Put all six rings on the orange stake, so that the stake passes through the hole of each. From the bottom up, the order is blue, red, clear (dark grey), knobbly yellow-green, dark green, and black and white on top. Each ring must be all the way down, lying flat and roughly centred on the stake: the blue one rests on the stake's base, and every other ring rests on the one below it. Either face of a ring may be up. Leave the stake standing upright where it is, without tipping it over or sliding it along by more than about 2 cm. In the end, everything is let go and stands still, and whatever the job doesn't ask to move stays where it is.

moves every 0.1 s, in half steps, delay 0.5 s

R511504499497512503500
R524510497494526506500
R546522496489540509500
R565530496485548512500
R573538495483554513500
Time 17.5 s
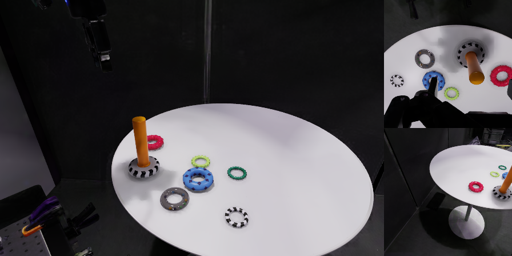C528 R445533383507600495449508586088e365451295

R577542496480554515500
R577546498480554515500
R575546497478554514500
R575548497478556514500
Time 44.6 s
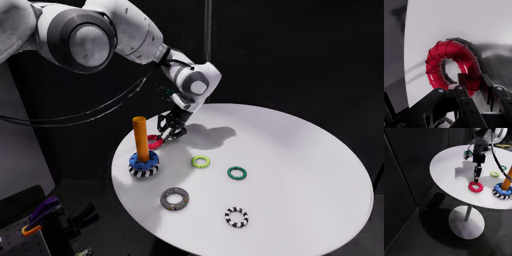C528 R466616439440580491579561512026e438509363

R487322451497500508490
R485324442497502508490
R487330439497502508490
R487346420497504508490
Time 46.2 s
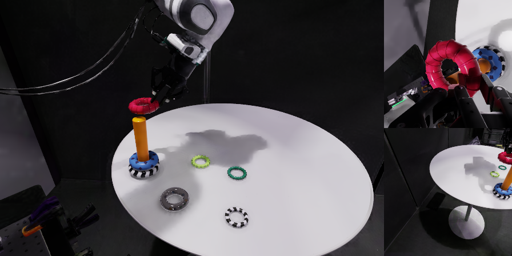C528 R469565412441580491579560511026e427471343

R501494471
R502492475
R502492482
R501490485
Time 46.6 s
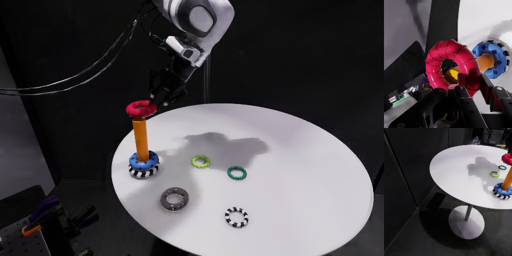C528 R468566408440580491579561511026e426469341

R501488490
R501488490
R503488491
R503490492
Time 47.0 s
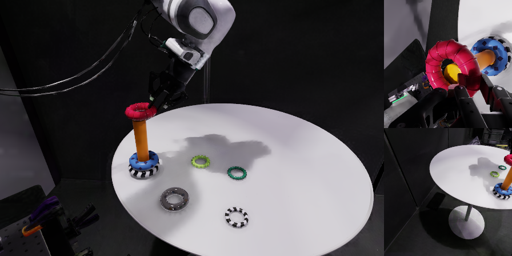C528 R468567405440579491579561511026e425468340

R501492492
R499496496
hold
hold
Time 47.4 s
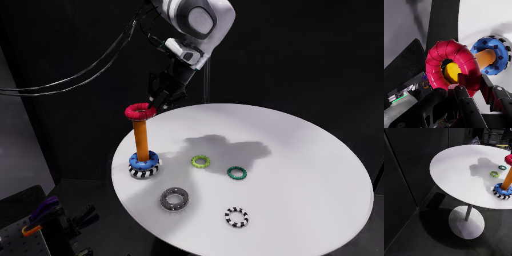C528 R468567405440579491579561511026e425468340

hold
hold
hold
hold
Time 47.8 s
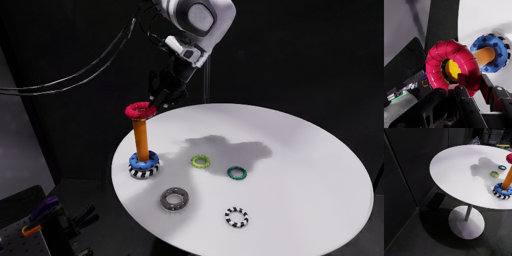C528 R469565404441580491579560512026e424467339

hold
R496504494
R491508489
R491508491
R494504494
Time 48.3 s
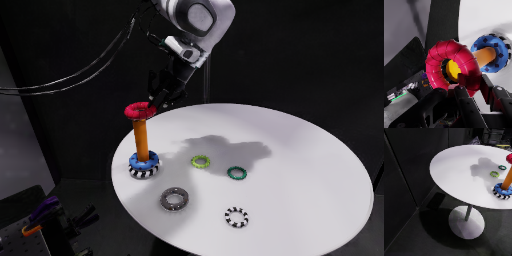C528 R468565404441580491579560512026e424467339

R497500497
hold
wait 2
R500502500
R500508500
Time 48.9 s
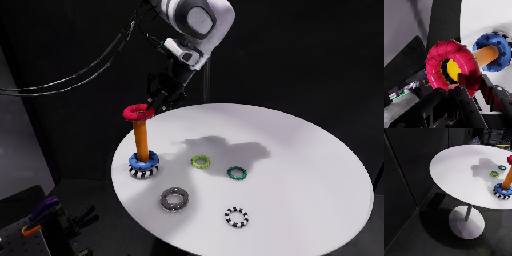C528 R467567403440579490578561512026e424467339

R502520501
R502530501
R501538503
R503542503
R504552506
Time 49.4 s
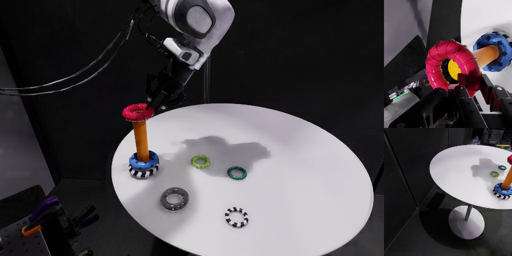C528 R467566402440579491578561512026e424466338

R506562506
R508574509
R509582509
R509588509
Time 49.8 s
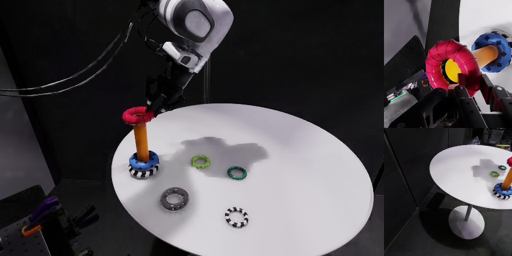C528 R467569402440580491579560512026e424466338

R508588509
R507588511
R507588511
R505584510
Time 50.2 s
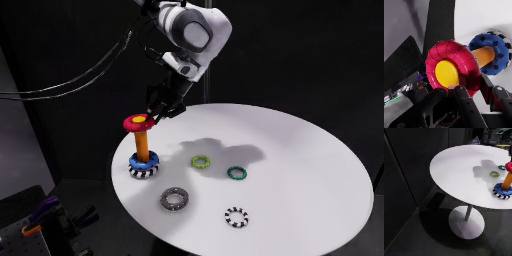C528 R467576401441580491579560512026e425468339

R505582510
R503570509
R503558509
R503544509
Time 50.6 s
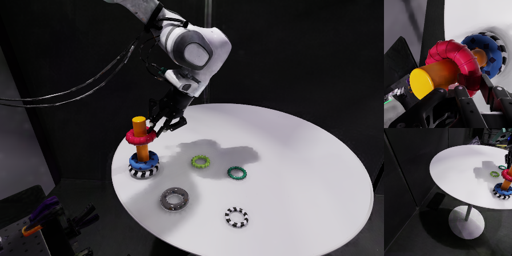C528 R467587401440580491579560512026e428471342

R504532512
R504522512
R504518512
R504516512
